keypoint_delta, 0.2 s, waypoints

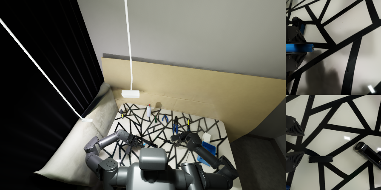R 335 1193 394, -17 99 1, -18 -4 98, 37. L 5 1228 373, 57 82 3, -69 46 56, 18. Camera 1286, 0 75 66, 100 0 0

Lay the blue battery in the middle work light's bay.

R500501500500499496499499505 L529491508518488505487509490
